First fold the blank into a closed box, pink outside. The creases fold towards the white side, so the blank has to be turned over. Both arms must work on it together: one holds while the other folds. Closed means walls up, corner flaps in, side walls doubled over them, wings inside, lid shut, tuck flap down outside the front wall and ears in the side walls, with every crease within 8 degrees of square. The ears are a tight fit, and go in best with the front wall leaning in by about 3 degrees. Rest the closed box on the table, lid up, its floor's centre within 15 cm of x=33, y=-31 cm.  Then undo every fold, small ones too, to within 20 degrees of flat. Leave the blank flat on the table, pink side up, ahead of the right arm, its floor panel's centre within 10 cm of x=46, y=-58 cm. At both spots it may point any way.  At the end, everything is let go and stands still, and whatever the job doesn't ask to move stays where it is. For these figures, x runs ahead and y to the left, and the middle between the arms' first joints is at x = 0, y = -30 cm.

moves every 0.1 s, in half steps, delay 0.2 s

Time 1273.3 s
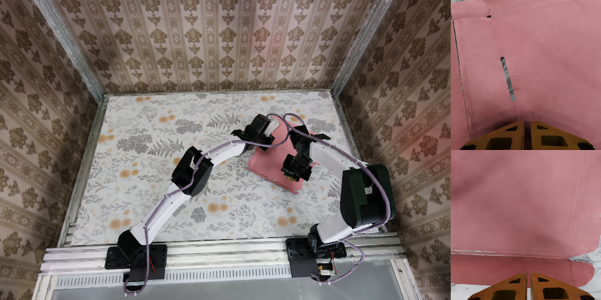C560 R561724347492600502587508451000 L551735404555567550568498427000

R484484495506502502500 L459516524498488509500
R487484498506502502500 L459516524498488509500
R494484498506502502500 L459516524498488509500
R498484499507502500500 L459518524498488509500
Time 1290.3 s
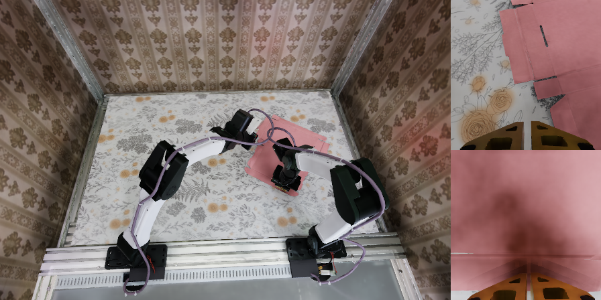C560 R555735341498600500587502450000 L528715393549569553573501432000

R501506498 L490508487
R501504498 L490512490
R501504498 L489512492
R501504498 L485512486
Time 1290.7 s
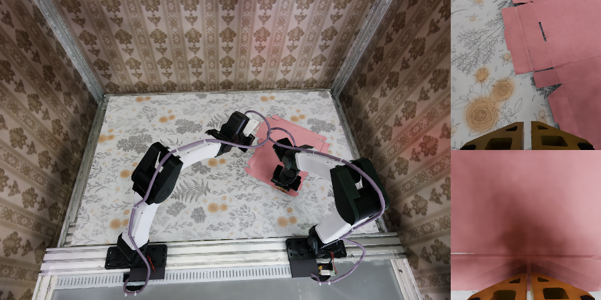C560 R555735341498600500587502450000 L525713390550568554573501432000

R501506498 L485510486
R501504498 L485508486502500497500
R501504498 L489510492
R501504498 L495514494
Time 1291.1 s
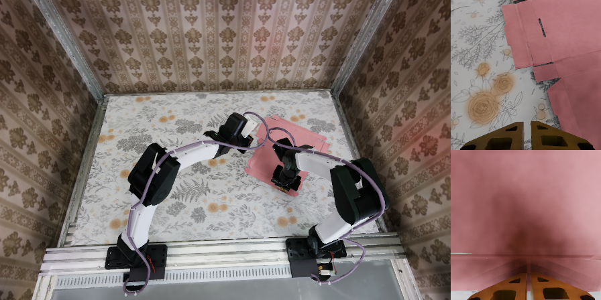C560 R555735341498600500587502450000 L524712388549568554573501432000

R501504498 L500516497
R501504498 L500518497
R501504498 L497520498
R501504498 L495520496
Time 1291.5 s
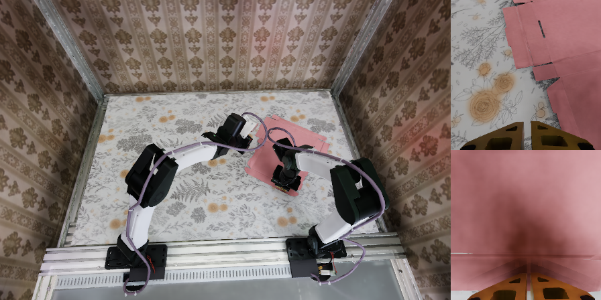C560 R555735341498600500587502450000 L523711387550567555573501432000

R501506498 L497518498
R501506498 L500508500
R501504498
R501504498
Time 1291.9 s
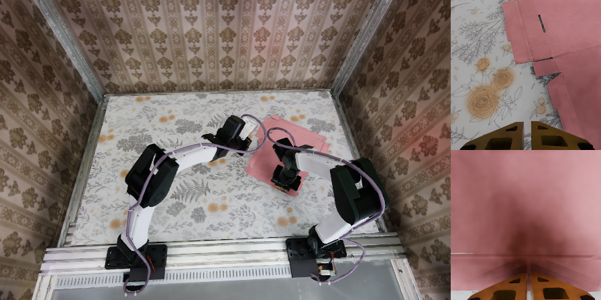C560 R555735341498600500587502450000 L522713387550567555573501432000

R501504498 L500506500
R501504498 L498506499
R501504498 L498506499
R501506498 L498508499
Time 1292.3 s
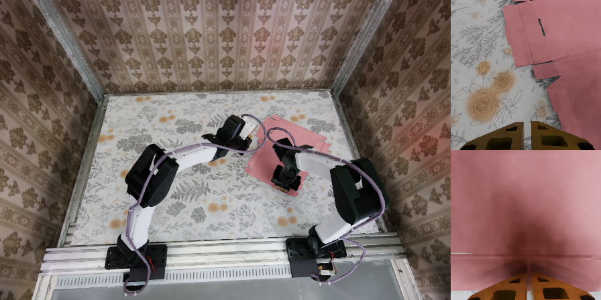C560 R555735341498600500587502450000 L523713387551566555573501432000

R501504498 L498508499
R501506498 L500508497
R501504498 L500506497
R501504498 L498506499
R501506498 L498506499
R501506498 L498504499
R501504498 L498504499
R501504498 L500504500
R501504498
R501506498
R501504498
R501504498
R500484500 L478500499502496501500
R499464502 L458498496502490501500
R498444506 L442492494504488501500
R497424508 L433466502511484496500
R494412508 L434442515517482490514
R498406503 L436434519520482490507
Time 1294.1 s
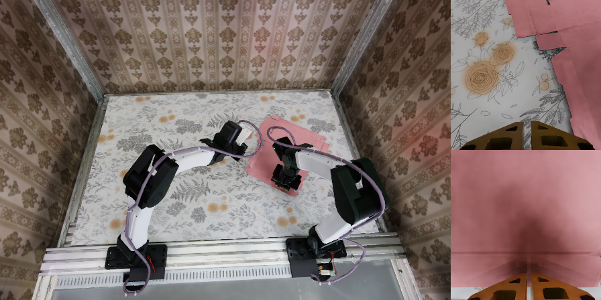C560 R555732342499600500587501450000 L515720382546571553575501434000

R499426494 L438440516519482492507
R504448488 L438450513518482493500
R502454491 L434458511516482495507
R497446500 L434460511516482495505
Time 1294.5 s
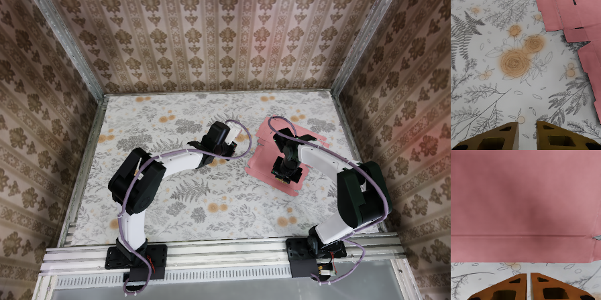C560 R554724344498600501587502450000 L506716383544568559579503439008

R493434512 L433460512518480493507
R492432514 L433458512518482493505
R494438508 L433460512518482493508
R496442505 L433460512518482493505
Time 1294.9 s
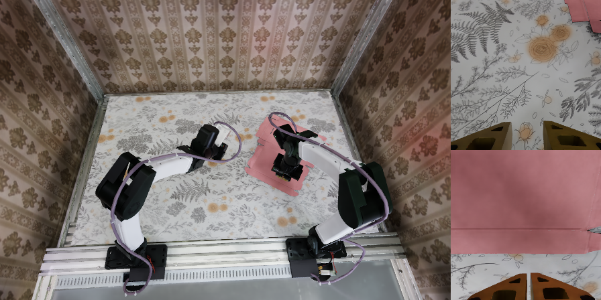C560 R553718347498600502587503450000 L495715382538566565584505446018

R496444505494500498500 L433462512518482493507
R496446505492500497500 L434464511516482495505
R496450502494500498500 L424466510518480493508
R498454499494500498500 L416470509519478494505
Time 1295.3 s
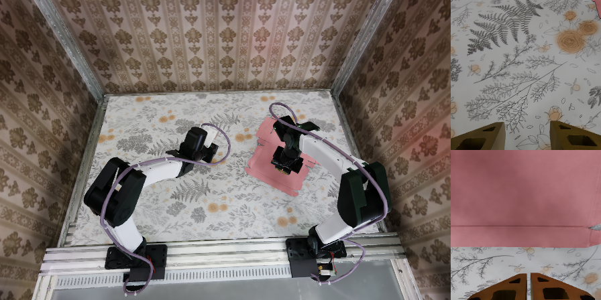C560 R552712350498600503587503450000 L484714381534563570588505453027

R499456494494500498500 L413472509519478494500
R500458497494500498500 L412472511521478496505
R498456499 L413470512521480496505
R498458499 L416470512521480496500
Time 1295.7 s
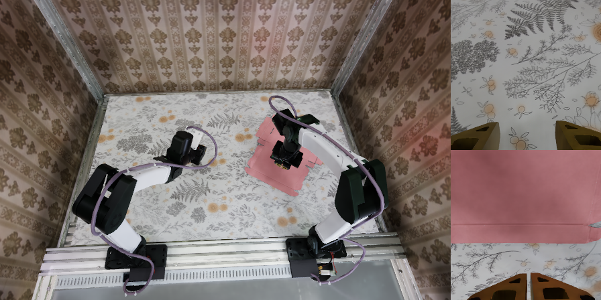C560 R551708352498600502587503450000 L470715381527560575593506462034

R498456499 L414470510521480498510
R500456497 L416472509521482498510
R500458497 L418474508521484498506
R500458497 L418476508521484498510
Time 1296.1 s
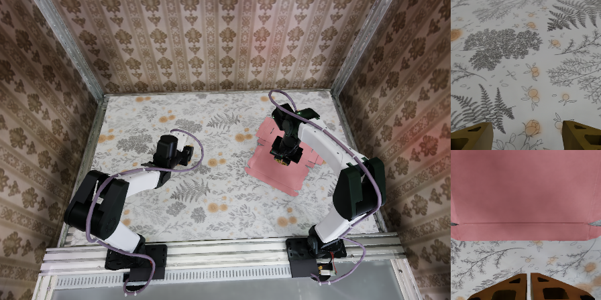C560 R550704354498600502587502450000 L458716380519557580596506473044

R500456497 L418476508522486501510
R500458497 L424476508522488501505
R500464493 L424474508523488500510
R501474488 L427474507523490500510
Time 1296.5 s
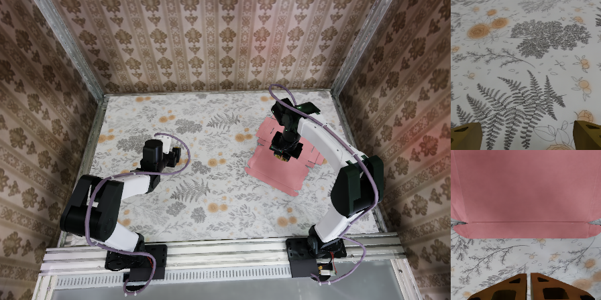C560 R550700356498600502587503450000 L441718380507554584599507487056

R504480485 L431474508522490501505
R502480487 L456472509519496502500
R503480490 L466474509516498502509
R502480491 L470480507515500504510
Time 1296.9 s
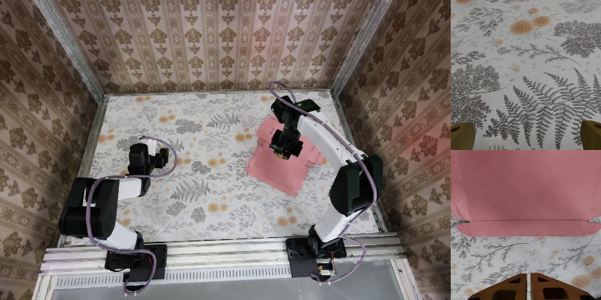C560 R550699356499600501587502450000 L428718380500549587600506497065

R502484491 L466486505513498502506
R502490491 L469490504510498503500
R500494493 L476494505508500503500
R500496497 L482498504508502503500
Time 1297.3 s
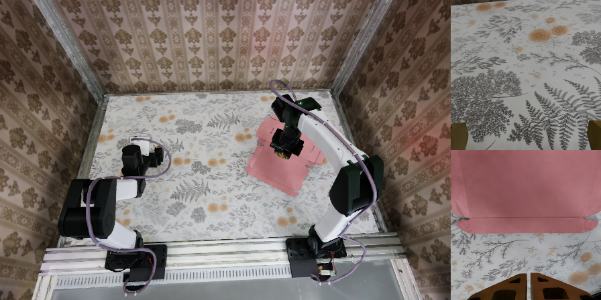C560 R550697355499600500587501450000 L423716380497545589600505501075

R499496502 L483502502505502504500
L485504504505502504500
L485500504505500504500
L488500503505502504500
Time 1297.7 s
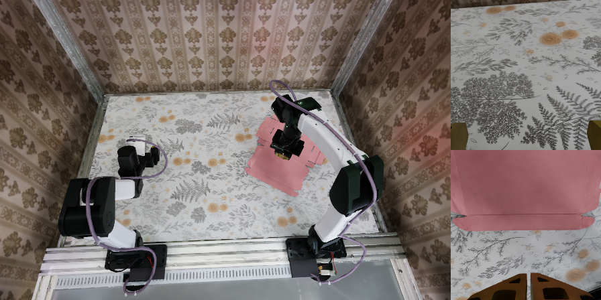C560 R550697355499600499587500450000 L419716380495544590600505503075

L492500501505502504509
L496500502502504504509
L500500503502504504505
hold
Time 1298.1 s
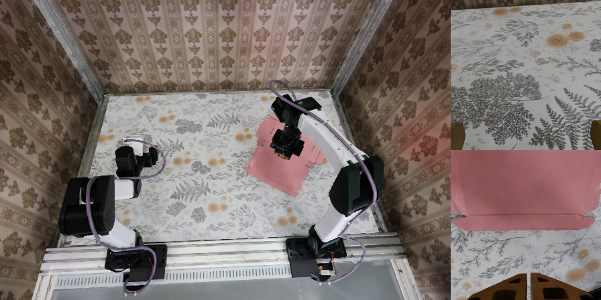C560 R550697355499600499587500450000 L418716380494543590600505504083

hold
hold
L500500503502502504510
L499500502502502501510
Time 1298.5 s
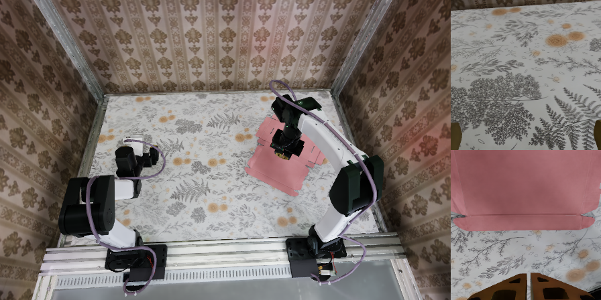C560 R550697355499600499587500450000 L418716380495543590600506503083

L499500502502502501506
hold
hold
hold
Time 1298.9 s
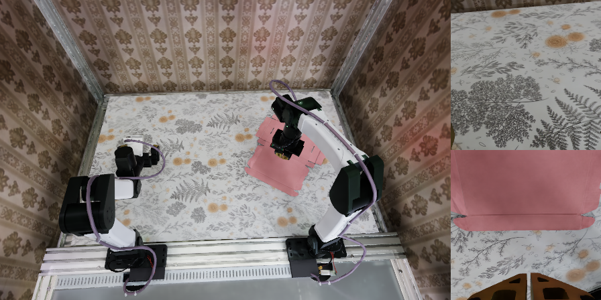C560 R550697355499600499587500450000 L418716380495542591600507502093

hold
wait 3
R514500528507500498500
R529502555511500496500
R535504569513500492500
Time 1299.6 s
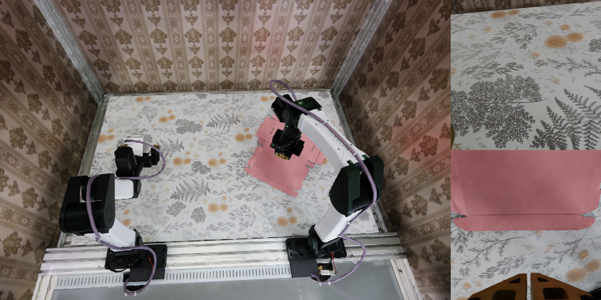C560 R550696355499600500587500450000 L418716380495542591600507502093

R547514583513498490500
R549524587511496486500
R547524583511494486500
R549520587512492487500
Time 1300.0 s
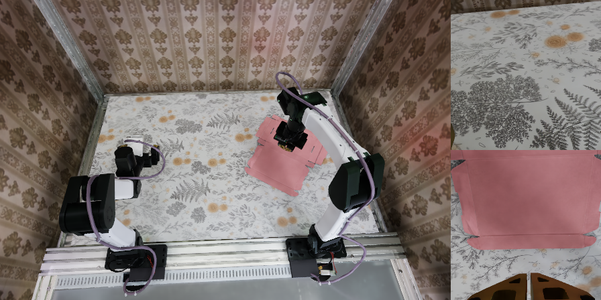C560 R554695364500600507585503448000 L418716380495542591600507502093

R551518589514492485500
R549520587512492487500
R551522589514494485500
R549524587511494486500
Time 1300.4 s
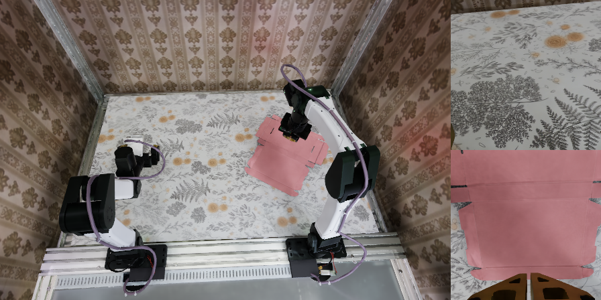C560 R560696375504599513585503448000 L418716380495542591600507502093

R549522585511494486500
R537520563508494489500
R536522552507494488500
R532520547506494489500
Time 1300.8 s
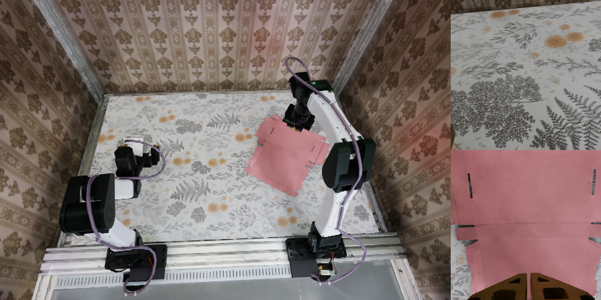C560 R566697386508598519586503449000 L418716380495542591600507502093

R531520551506496489500
R531524549504496491500
R527524541503496490500
R525522537502496491500
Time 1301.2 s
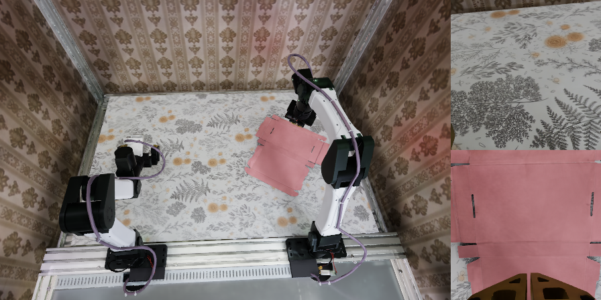C560 R569697392510597523586503449000 L418716380495542591600507502093

R523522535503496492500
R525522534503496492500
R526524532502498491500
R524524531502498491500
